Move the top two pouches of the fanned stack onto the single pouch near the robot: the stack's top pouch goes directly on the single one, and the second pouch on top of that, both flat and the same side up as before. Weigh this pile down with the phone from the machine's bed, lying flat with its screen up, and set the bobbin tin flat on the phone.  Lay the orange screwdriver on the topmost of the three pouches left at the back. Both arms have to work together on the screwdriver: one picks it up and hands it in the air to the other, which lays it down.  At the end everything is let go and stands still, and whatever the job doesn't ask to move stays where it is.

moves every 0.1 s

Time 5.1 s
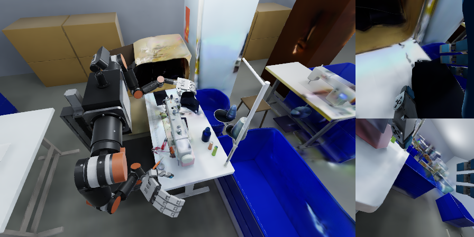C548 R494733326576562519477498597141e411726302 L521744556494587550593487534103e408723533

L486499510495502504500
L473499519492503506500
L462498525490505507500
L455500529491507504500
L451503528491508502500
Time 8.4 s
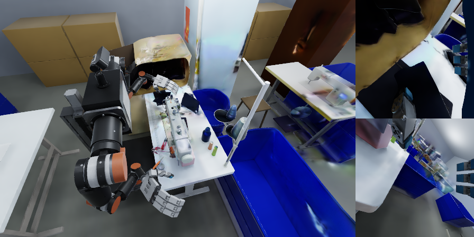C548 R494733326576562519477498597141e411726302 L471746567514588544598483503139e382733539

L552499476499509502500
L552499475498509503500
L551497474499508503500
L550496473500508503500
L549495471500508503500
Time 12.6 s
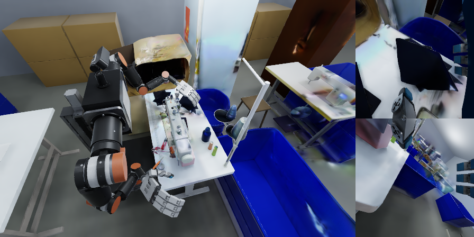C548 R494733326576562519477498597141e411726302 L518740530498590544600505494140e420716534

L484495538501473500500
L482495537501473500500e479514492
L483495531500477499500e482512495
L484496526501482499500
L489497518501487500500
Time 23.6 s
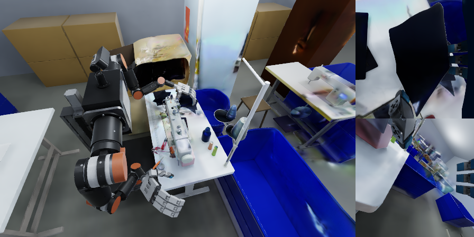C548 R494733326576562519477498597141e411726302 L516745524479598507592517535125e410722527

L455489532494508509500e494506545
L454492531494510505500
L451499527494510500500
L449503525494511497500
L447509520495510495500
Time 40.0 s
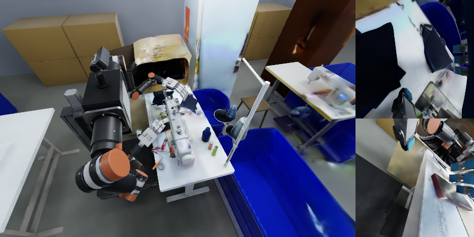C548 R434754446470572562407492464127e444725333 L490737534503600505600497502141e398728532

R473502476500493500500
R472502477499493501500
R472502476499492501500
R473501475500492500500e501502479
R480501481500494500500e501502483
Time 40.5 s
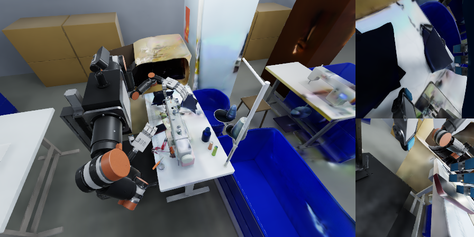C548 R421754434462572557413492452127e446726324 L491737534503600505600497502141e398728532

R487502486499495500500
R493493492499497500512
R499483498500499500513
R513482498495503497508
R526484495489506493500
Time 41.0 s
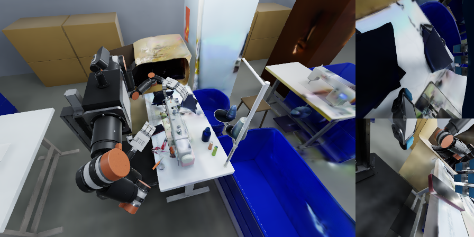C548 R421749430464578551413492452137e449725319 L491737534503600505600497502141e398728532

R537487492484509491500
R545490490480511489500
R540491492483510491500
R533492494486508492500e495501496
R522495496490505495500e492502497
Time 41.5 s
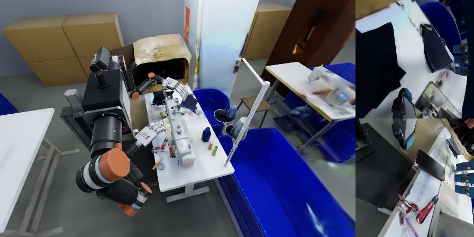C548 R441745425488595527405496470138e452724314 L491737534503600505600497502141e398728532

R514496497494504498500
R507498499497502498500
hold
hold
hold
R499502492499502499500 L493504493498499498500
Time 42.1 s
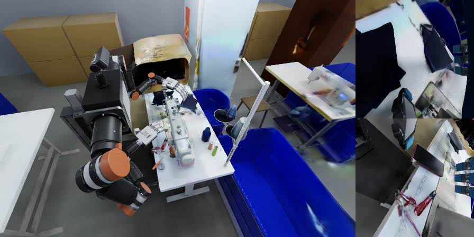C548 R444744424491597524404497473138e450724314 L490737533503600504600497502141e396728530

R499503484498505498500 L486507487496498496500
R498506470497509496500 L471512477493496493495
R496509458495512494500 L460516469490494490495
R494510451494514494500e459506473 L451518467489494491500e430496455
R494510448494514494500e457503471 L448517467489494492500e429488463
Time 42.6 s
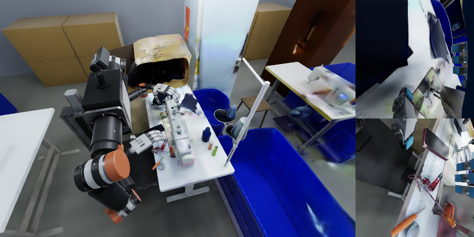C548 R443747404505599516400506493138e436727305 L472743520521597491597480513135e371728512

R494512446492514494500 L444516470490498494493
R495511446492514494500 L442514474491501496493
R495511447492514495500 L446511472493505497500
R495513447492514496500 L449509467495509498500e453487506
R495512449492512496500 L459509458498514499492e460491516
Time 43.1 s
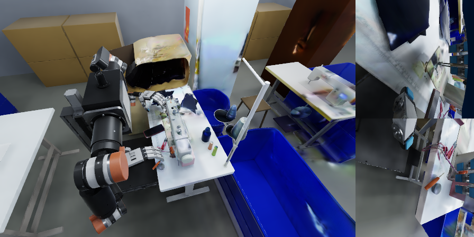C548 R441753375517598498403517518138e421726295 L444749504526594477596474506125e347721505

R495511451492511496500e477492481 L468509448499519500492
R497509462494510497500e480493485 L483508446502521501494
R499508470495508498500 L495507444505522502500
R504508485497504499500 L507501445508522502492e517511516
R508509497 L515497447510521502500e527514517
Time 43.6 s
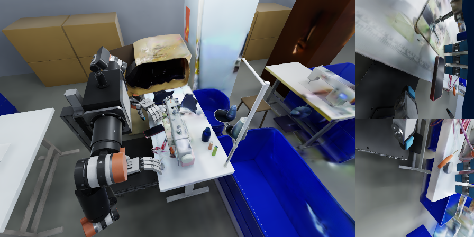C548 R441758360520597487407523529138e415723289 L439753474512597477592480466107e349723512

R506505501 L520492450513521501496
R502501500 L526487453514520501500
L526488462513517501500
L524491469512515501500e560506515
Re495498496 L516500482507510501500e539504519
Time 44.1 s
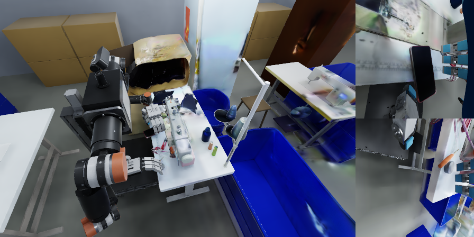C548 R442759360520597487407523529138e415723289 L450749453504600497576495436098e374728516

Re495497496 L508509493503505499500
L502507498
hold
hold
hold
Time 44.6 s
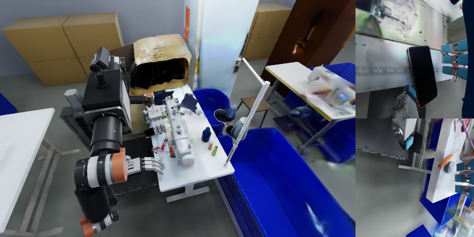C548 R442759360520597487407523529138e414723289 L451751452504600499574496433098e378728518

hold
hold
hold
L499505499
L498510498
L498511498
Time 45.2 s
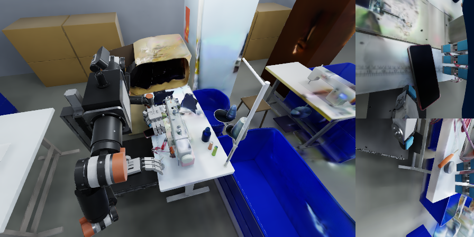C548 R442759360520597487407523529138e414723289 L450754451504600499574496433098e377728518

L499511499e500502511
L501507498499500500484e501502513
L501503497498500499484
L501500496497500499492
L500499496498500500491
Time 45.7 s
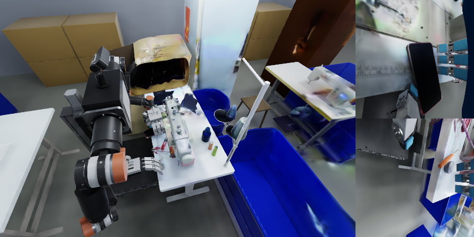C548 R442759360520597487407523529138e414723289 L451756450505600495575493434073e377729520

L501498496500500500485
L501498496500500500490e503501508
L501497498e503501510
L500497500500500500509
L500493500
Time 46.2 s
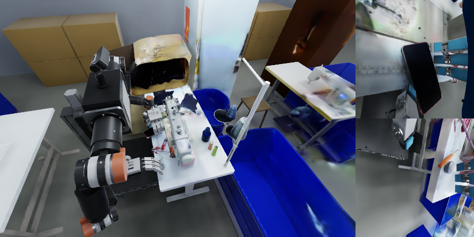C548 R442759360520597487407523529138e414723289 L451754449505600495575493434061e378729522

L500489500
L500489500
L500491500e504501509
L500495500e504501509
hold
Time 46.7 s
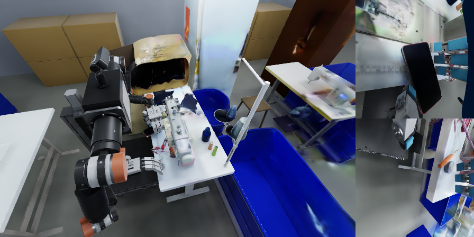C548 R442759360520597487407523529138e414723289 L451750449505600495575493434061e378729525

hold
hold
L497500511
L493500521
L487500538500500502500
L483498552499501502500
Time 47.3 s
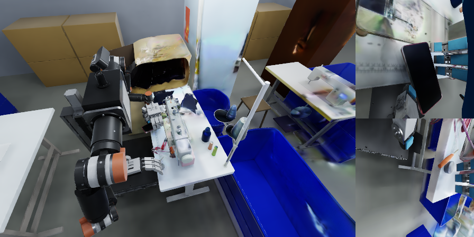C548 R442759360520597487407523529138e414723289 L447749461504600494575493434061e375730533

L482500557500500502500
L482502558500499503500
L485503559499498503500
L487503560499496503500
L502494557498492501500
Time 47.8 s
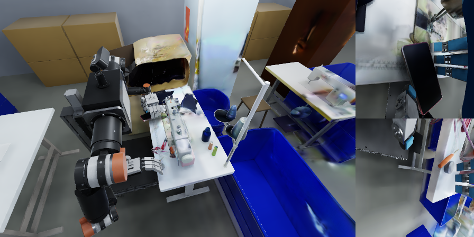C548 R442759360520597487407523529138e414723289 L440749492500600491578495438061e366729553

L517486554498489499500
L526488553500486498500
L530493552501484499500
L532496549501481499500e500502499
L534498547502478499500e500504491
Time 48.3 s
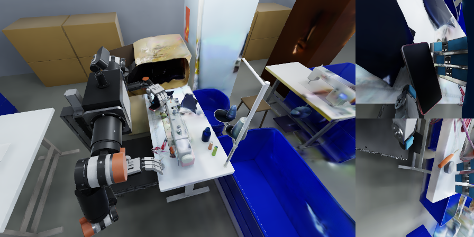C548 R442759360520597487407523529138e414723289 L456744520505600492593493464061e365728559

L532500546502476499500
L530501545502476499500
L522503545501475500500
L515504547501473501500
L503505543500475502500
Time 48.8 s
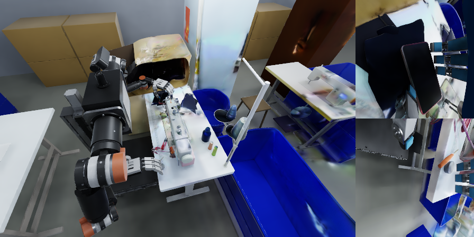C548 R442759360520597487407523529138e414723289 L468745545507600498599494512061e361730551

L494504538500478501500e486503471
L493505526501484501500e491503473
L494506517500488501500
L496510508500494501500
L498513502
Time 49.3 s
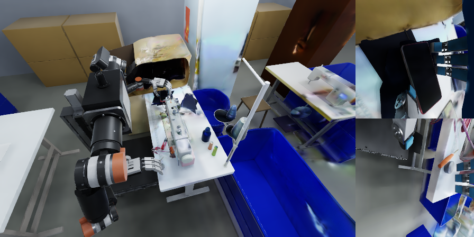C548 R442759360520597487407523529138e414723289 L466749556505600500594495533061e356731541

L498507500499500500520
L496502500499500500520
L494501501500500500522
L493500502500500500517e500501494
L500500500500500500509
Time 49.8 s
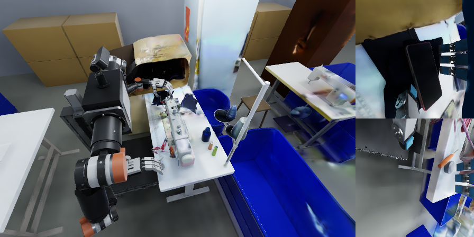C548 R442759360520597487407523529138e414723289 L464750556505600499594495533087e356731539

L500500500
L497498500
L498500500
hold
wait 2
R502505501
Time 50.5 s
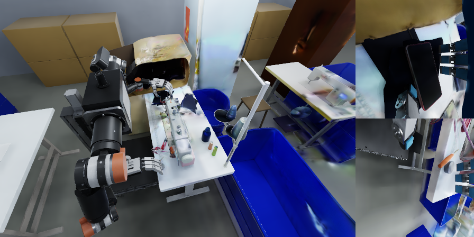C548 R442759360520597487407523529138e414723289 L464750556505600499594495534088e356731538

R503509501
R502510500
R501509500
R501505500
hold
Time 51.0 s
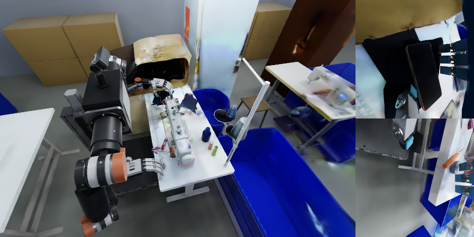C548 R443763360520597487407523529140e415723289 L464750556505600499594495534088e356731538

R502500491
R503500483
R504500478
R505500476
R505501479
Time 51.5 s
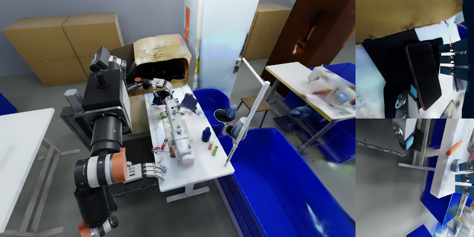C548 R444763352520597487407523529140e417720282 L464750556505600499594495534088e356731538

R504501482
R503491490e499491485
R503482497e497492488
R518482502501495500477
R534484506502491500477
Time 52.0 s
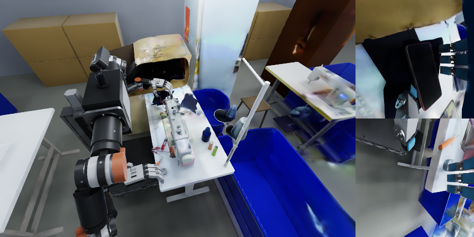C548 R450757348521597489406523524113e421714273 L464750556505600499594495534088e356731538

R542486507501490501482
R543488508500490502479
R541491508499490503476
R538493509499489504481e521473477
R529495507499492503487e509478482
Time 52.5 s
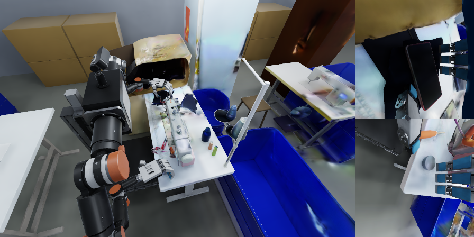C548 R471752353516598493401516505066e436703261 L464750556505600499594495534088e356731538

R520497503499495501495
R509498502
R504499500
hold
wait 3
R506502504500503501500
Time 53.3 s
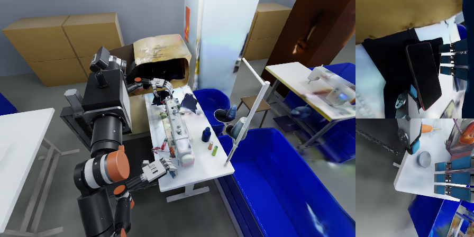C548 R475752354515599492401516503060e437700260 L464750556505600499594495534088e356731538

R513504509499506502500
R509508507499504504500
R502513503498501505500e491504502
R500508500e490502499
R499502499
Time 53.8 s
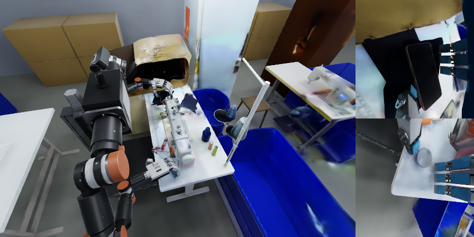C548 R478756356510599489401510507060e436704263 L464750556505600499594495534088e356731538

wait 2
R500501500
R500502500
R500502500
hold
R500502500e489501498
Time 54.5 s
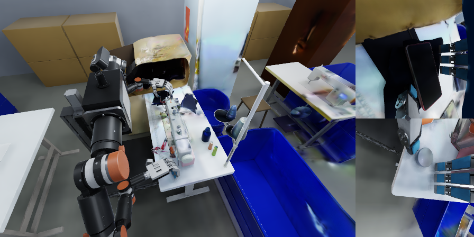C548 R478757356510599489401511506060e435704263 L464750556505600499594495534088e356731538

R500503500e486501498
R500503500
R500500500
R500500500
R500503500
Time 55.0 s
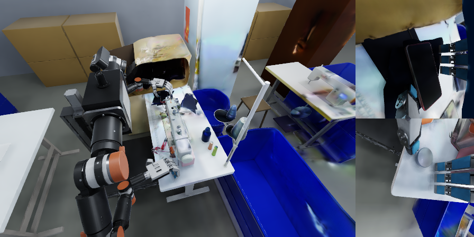C548 R478757356510599489401511507060e432704262 L464750556505600499594495534088e356731538

hold
R500499500
R500498500
hold
hold
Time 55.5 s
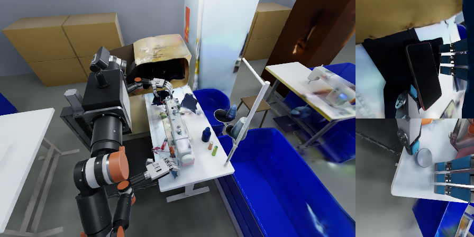C548 R478756356510599489401511507060e432704262 L464750556505600499594495534088e356731538

R500500499501500500490
R499500499501500500490
R500500499500500500492
R500501500500500500495
R500500500500500500488e491500499
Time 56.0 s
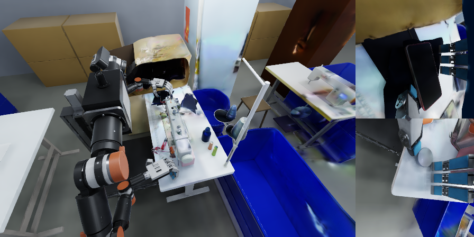C548 R478757356510599489401510507043e432704262 L464750556505600499594495534088e356731538

R500500500500500500491e491500499
hold
hold
hold
hold
